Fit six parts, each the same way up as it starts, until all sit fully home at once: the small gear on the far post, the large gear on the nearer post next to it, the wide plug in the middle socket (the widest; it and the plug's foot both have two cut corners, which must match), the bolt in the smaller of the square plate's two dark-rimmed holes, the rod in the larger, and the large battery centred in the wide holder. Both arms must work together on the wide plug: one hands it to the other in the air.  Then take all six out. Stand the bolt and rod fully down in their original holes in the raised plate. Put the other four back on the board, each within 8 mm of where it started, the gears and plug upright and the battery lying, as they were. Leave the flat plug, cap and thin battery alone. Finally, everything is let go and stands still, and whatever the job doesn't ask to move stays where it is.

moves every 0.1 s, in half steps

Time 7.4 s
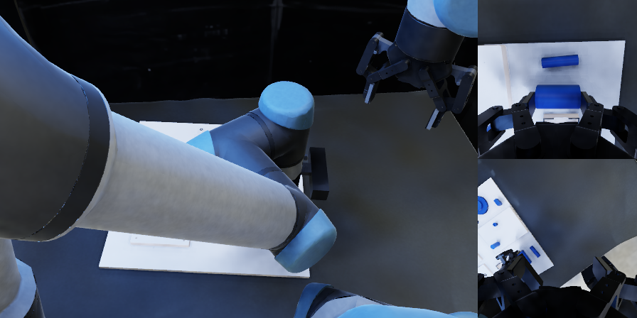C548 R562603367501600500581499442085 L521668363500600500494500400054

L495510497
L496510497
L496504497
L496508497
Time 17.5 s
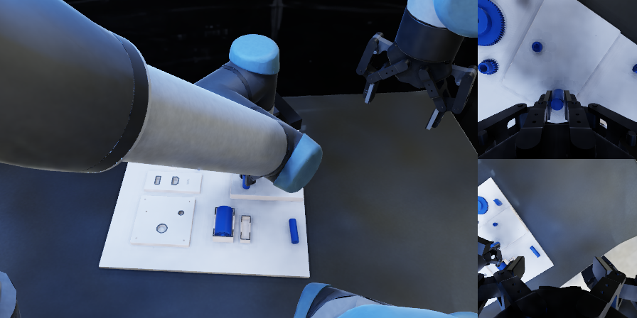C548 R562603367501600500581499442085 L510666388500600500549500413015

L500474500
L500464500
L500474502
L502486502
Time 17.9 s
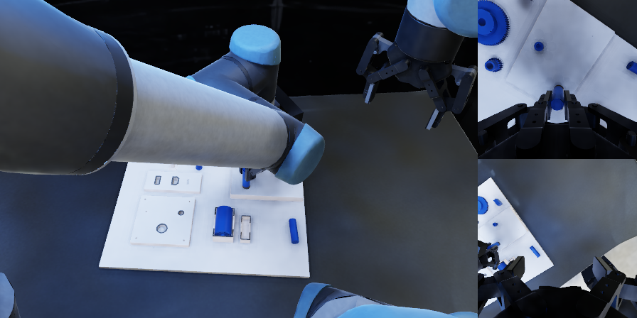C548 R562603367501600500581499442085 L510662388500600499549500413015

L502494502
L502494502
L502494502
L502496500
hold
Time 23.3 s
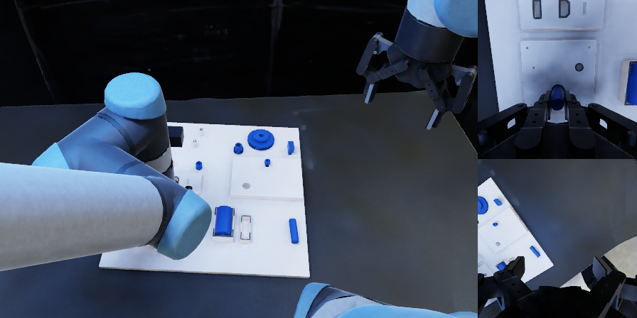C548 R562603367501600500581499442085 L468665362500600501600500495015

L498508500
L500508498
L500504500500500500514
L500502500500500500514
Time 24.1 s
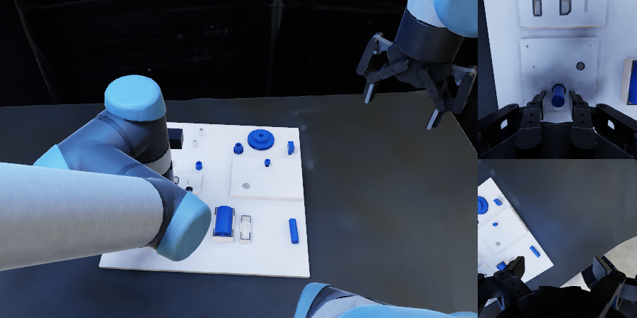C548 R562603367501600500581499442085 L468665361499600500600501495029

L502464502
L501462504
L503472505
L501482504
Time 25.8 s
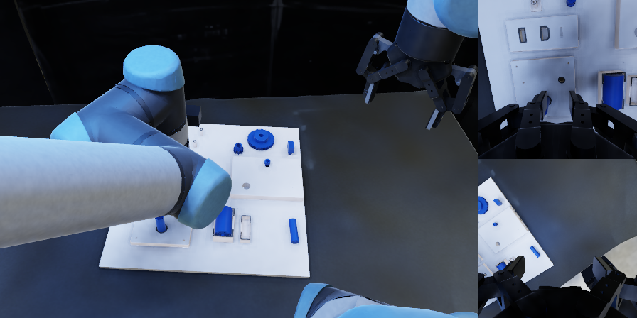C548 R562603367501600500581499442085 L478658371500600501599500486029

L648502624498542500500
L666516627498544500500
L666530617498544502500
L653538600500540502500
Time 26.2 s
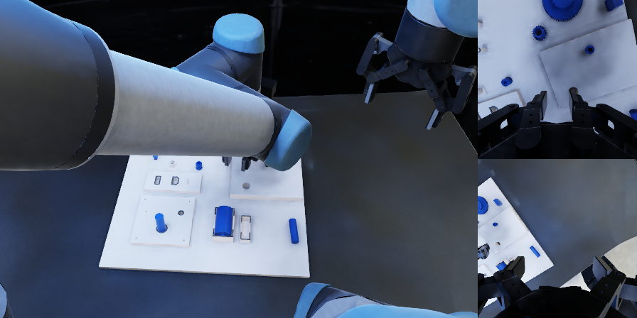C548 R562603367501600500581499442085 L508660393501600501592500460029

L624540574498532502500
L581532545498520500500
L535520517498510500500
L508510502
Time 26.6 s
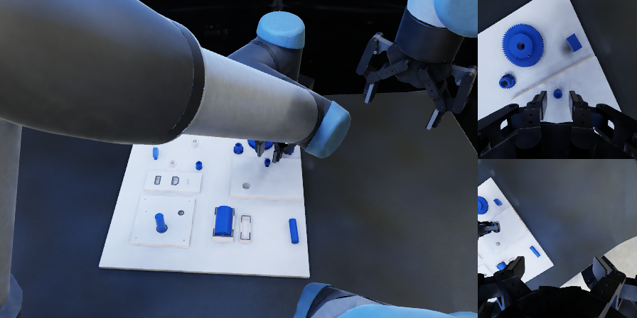C548 R562603367501600500581499442085 L521664402501600500586499449029

L500506498
L500506498
L500506498
L500506500
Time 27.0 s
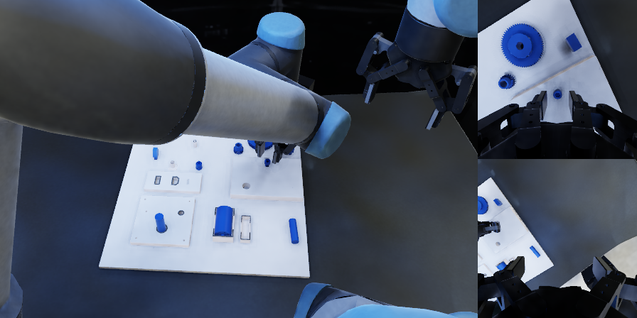C548 R562603367501600500581499442085 L521664401501600500586499449029

L500504500
hold
hold
hold
L500510500
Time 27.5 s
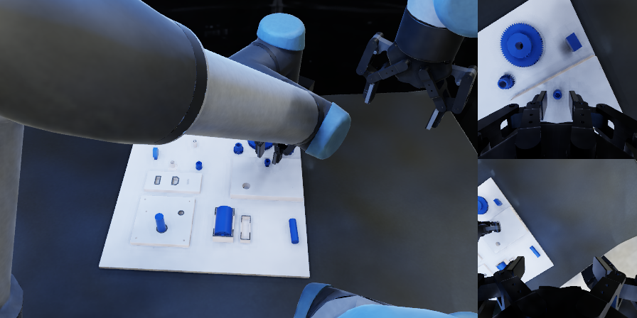C548 R562603367501600500581499442085 L521665401501600500586499449029

L500528500
L498536500
L498524500
L498508500
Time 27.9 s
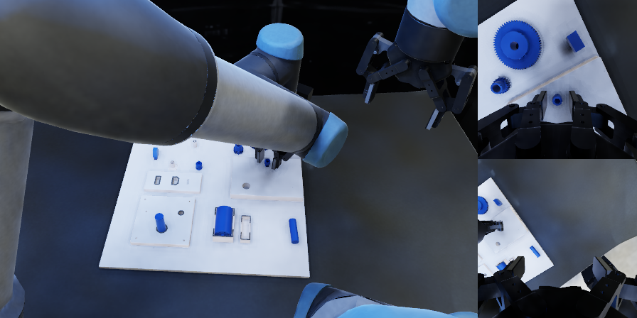C548 R562603367501600500581499442085 L521669402501600500586499449029

hold
hold
hold
L500500500500500502471
L500498500500500502471
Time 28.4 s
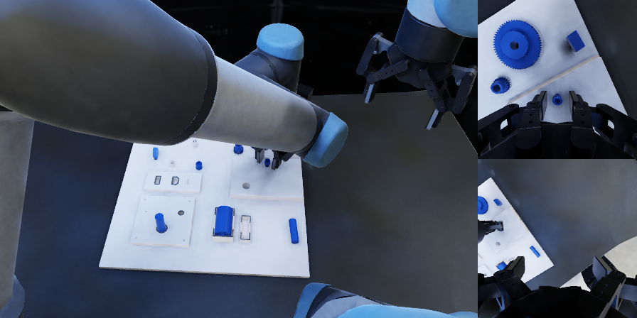C548 R562603367501600500581499442085 L521669401500600500586500449021

L502498500500500500471
L502498500500500500486
L502498502500500500488
L502496502500500500488
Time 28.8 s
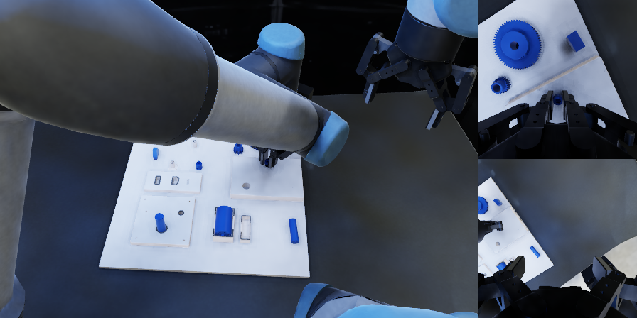C548 R562603367501600500581499442085 L521669402500600500586500449011

L502484502500500500488
L502472502
L502464502
L502474502
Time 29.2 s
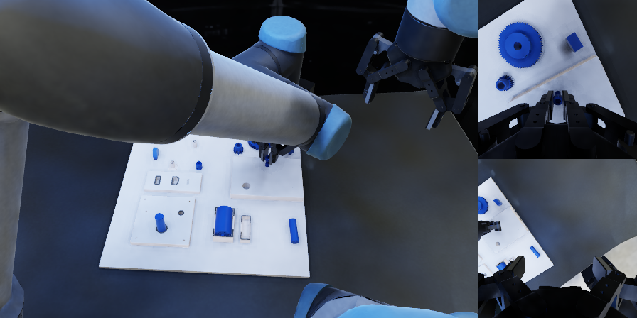C548 R562603367501600500581499442085 L521666402500600499586500449011

L502484502
L502492502
L502492502
L502494500
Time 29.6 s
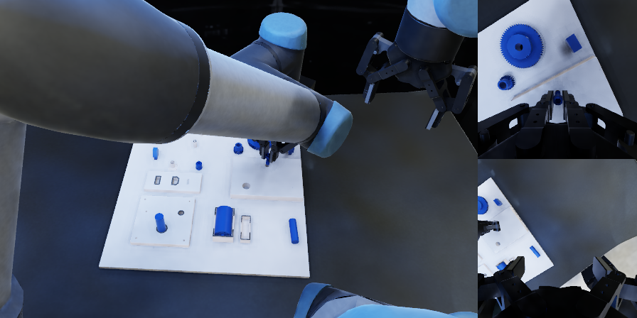C548 R562603367501600500581499442085 L521665402500600499586500449011

hold
hold
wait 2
L487498493500496500490
L452496474500486500490
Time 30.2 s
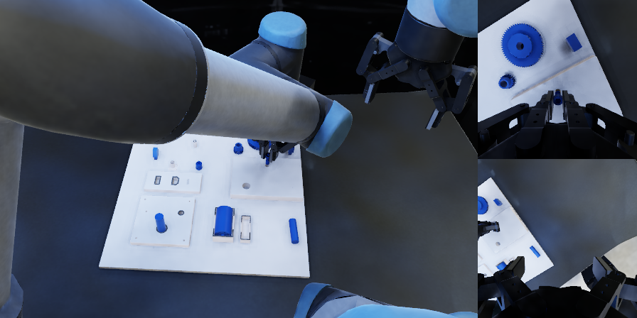C548 R562603367501600500581499442085 L520664401500600499587500450011

L406492448500472498490
L369492423500458498490
L348496402500452498490
L343504389500450500490
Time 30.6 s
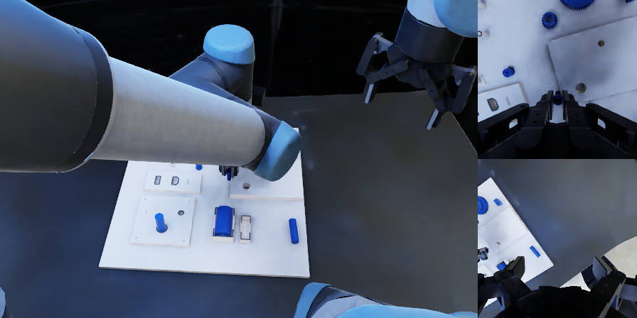C548 R562603367501600500581499442085 L497663386501600500596499474011

L355508391500454500490
L382512407500462500490
L425510438500474500490
L465508471500488500490
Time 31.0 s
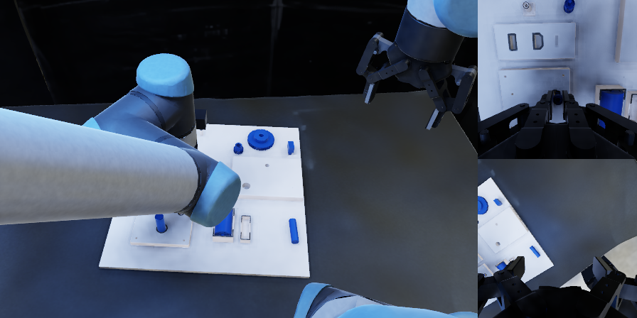C548 R562603367501600500581499442085 L478664371501600500600499495011

L489504492
L496504497
L496504497
L498502498
L498502498
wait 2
L498506500
L498514498
L496518497
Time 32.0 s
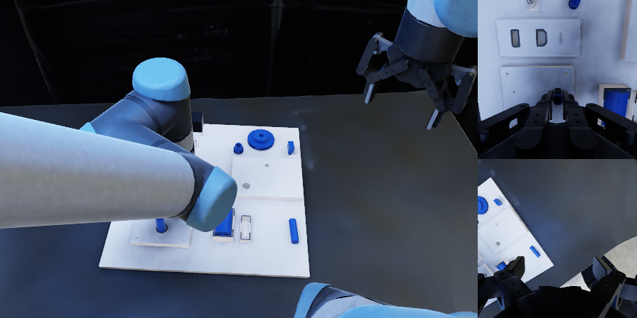C548 R562603367501600500581499442085 L477666371501600500600499496011

L498512498
L498506498
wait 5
L502504500
L502504500
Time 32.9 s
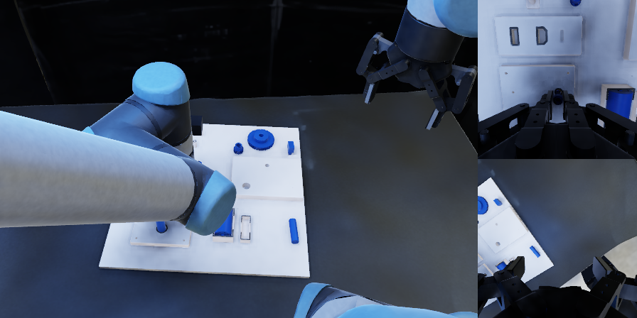C548 R562603367501600500581499442085 L477667370501600500600499496011

L502506500
hold
L500504500
L498504498
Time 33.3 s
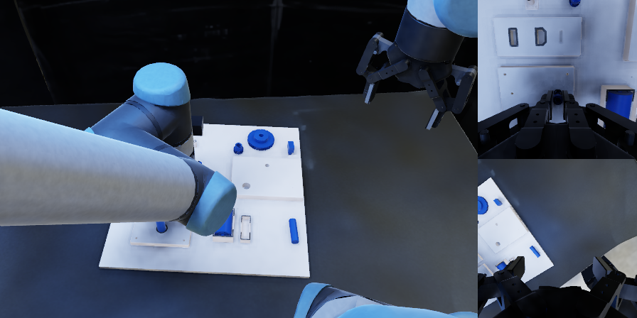C548 R562603367501600500581499442085 L477667371501600500600499496011

L498506498
L498504498
L498504498
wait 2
L498506498
L498510498
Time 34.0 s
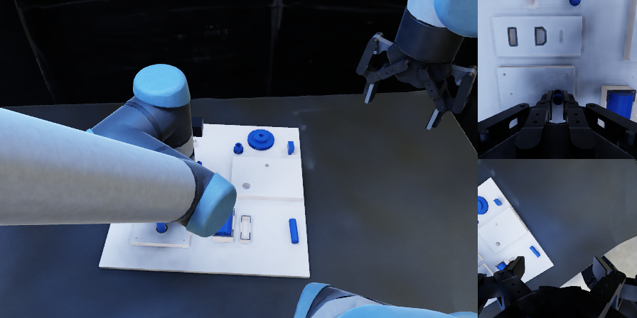C548 R562603367501600500581499442085 L477668371501600500600499496011

L498512498
L498510498
L500506498500500500514
L500502498500500500514
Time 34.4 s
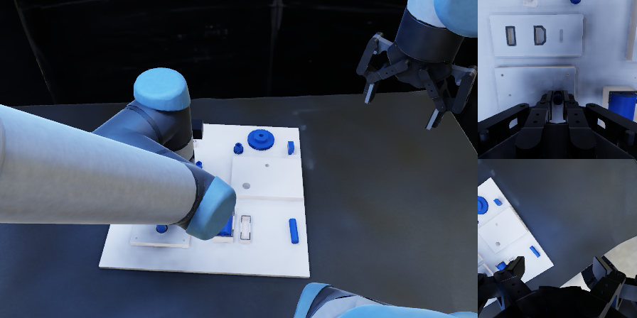C548 R562603367501600500581499442085 L477669371501600500600499496015

L498500500500500500514
L498496500500500500507
L500484500500500500506
L502472500500500500506
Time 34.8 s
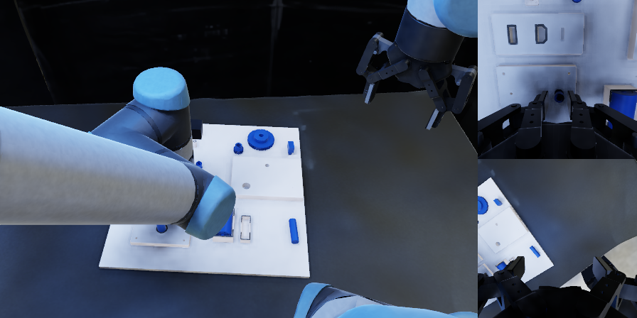C548 R562603367501600500581499442085 L476668370501600500600499496028

L502468502500500500506
L502480502
L504490503
L503494505
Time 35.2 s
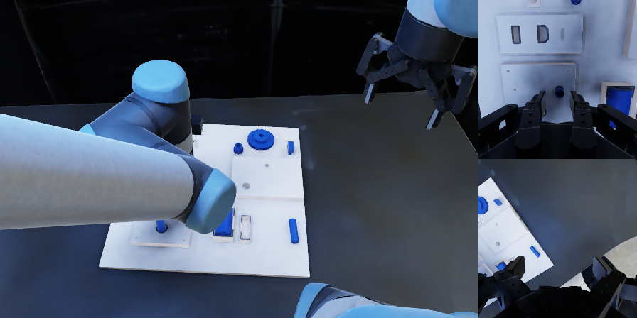C548 R562603367501600500581499442085 L476666370500600499600500496031

L503494505
L503494505
L503494505
L504496503
L502496502
hold
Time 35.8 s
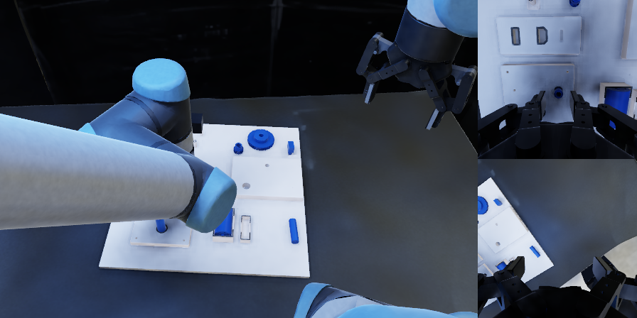C548 R562603367501600500581499442085 L477665370501600500600499496031

hold
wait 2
L509498514
L531494547
L561492592
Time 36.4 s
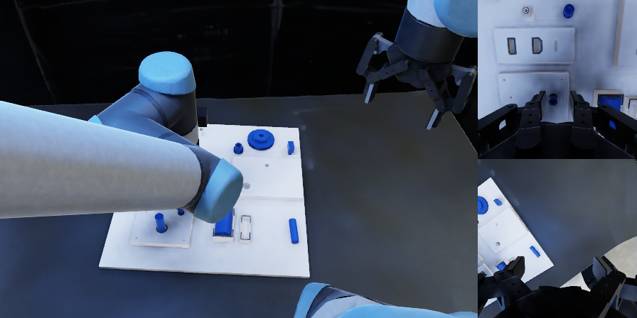C548 R562603367501600500581499442085 L480664376501600500600499496031

L584494629
L598502650
L598512652
L588520640
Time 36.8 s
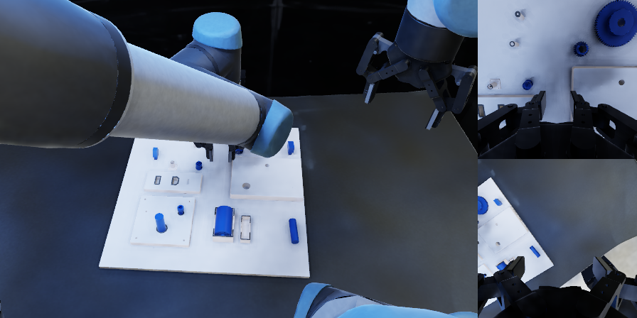C548 R562603367501600500581499442085 L498663402501600501600499496031

L569524612
L543522572
L516516530
L501510506
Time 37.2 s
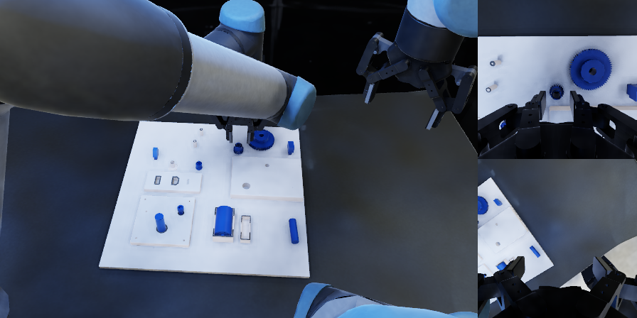C548 R562603367501600500581499442085 L506666415501600501600499496031

L496508497
L496508499
L496508497
L496508497
L498506498
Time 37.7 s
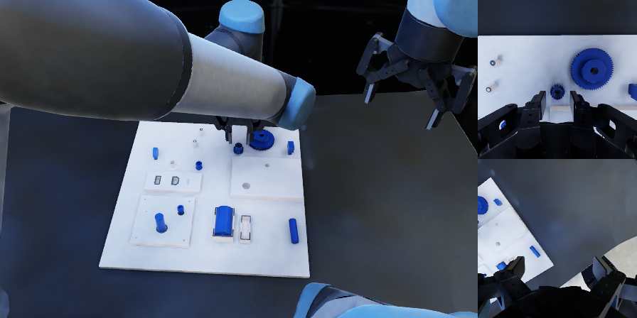C548 R562603367501600500581499442085 L506666415501600500600499496031

L498504500
hold
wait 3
L500508500
L500524500
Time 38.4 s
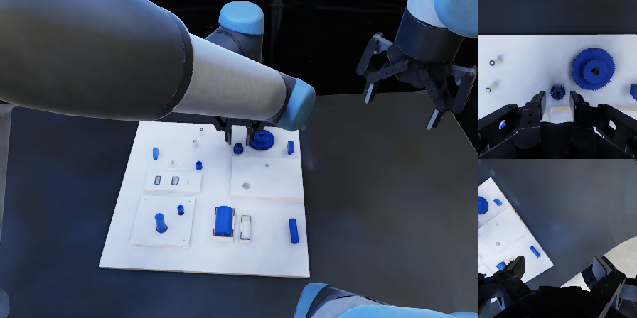C548 R562603367501600500581499442085 L505667415501600500600499496031

L500530500
L500520498
L500506500
L500500500
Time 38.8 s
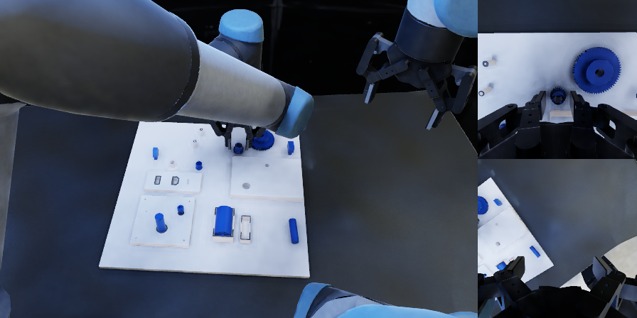C548 R562603367501600500581499442085 L505671415501600500600499496031

hold
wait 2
L500498500500500500469
L500498500500500500469
L500498500500500500469
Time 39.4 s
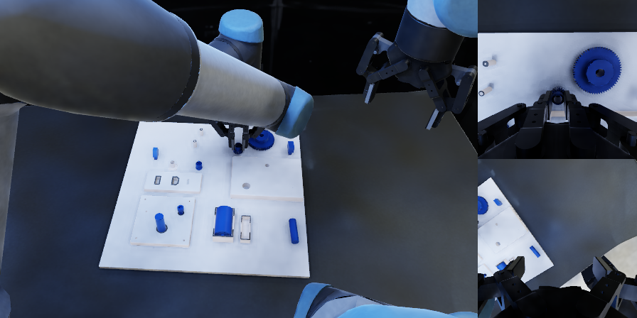C548 R562603367501600500581499442085 L505671415501600500600499496015

L502498502500500500484
L502498502500500500486
L502496502500500500486
L500492500500500500486
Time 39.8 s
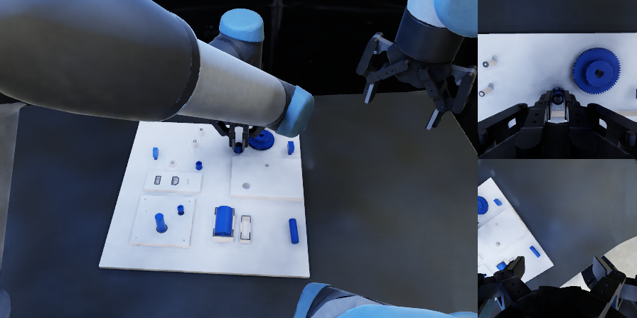C548 R562603367501600500581499442085 L505670415500600500600500496014

L500484500
L502486502
L502490502
L502494502
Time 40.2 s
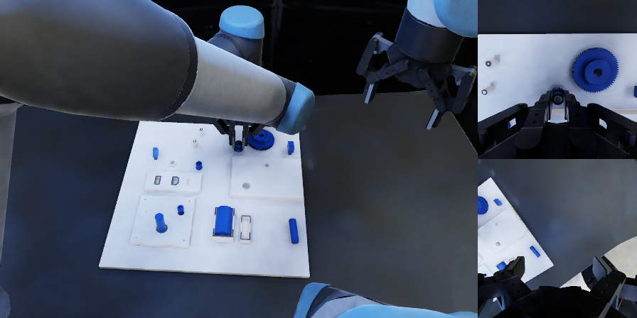C548 R562603367501600500581499442085 L505669415500600500600500496014

L502496502
L502496500
L502496502
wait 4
L456490528
L373470574
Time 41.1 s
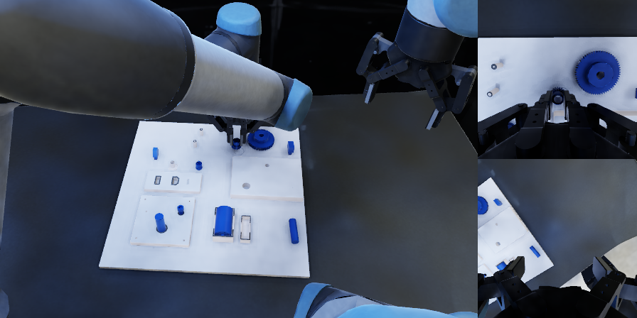C548 R562603367501600500581499442085 L501667418501600500600499496014

L337462590
L391478556
L466498516
L500506500
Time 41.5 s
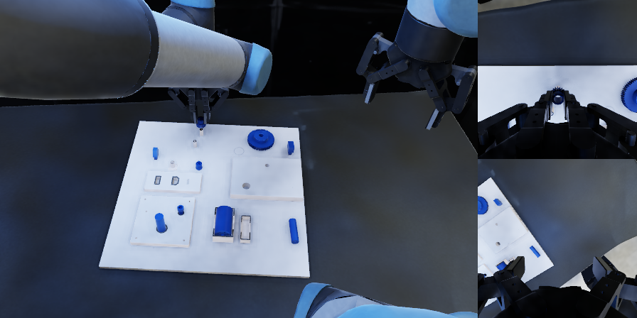C548 R562603367501600500581499442085 L484663427501600500600499496014

L500506500
L498506498
L498506498
L500504500
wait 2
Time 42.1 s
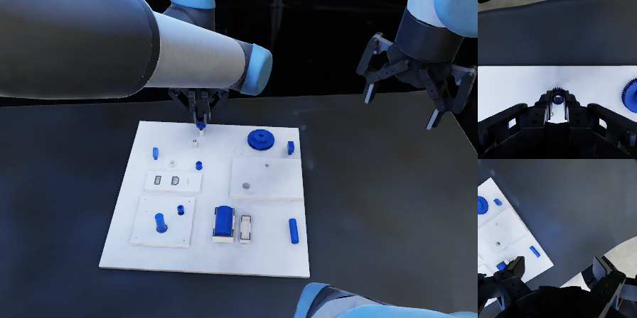C548 R562603367501600500581499442085 L484663427501600500600499496014

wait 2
L498508498
L498514498
L498514498
L500510498
L500508498
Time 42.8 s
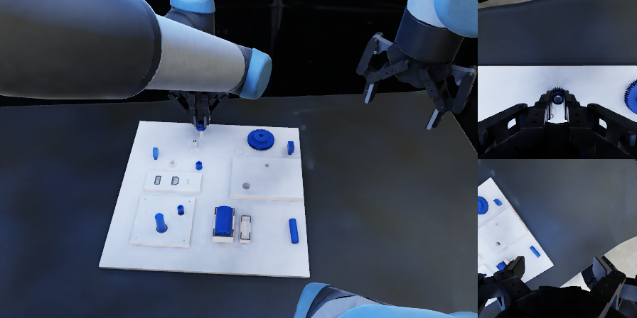C548 R562603367501600500581499442085 L484665427501600500600499496014

L500506500
L500506500
L500506500
L500506500
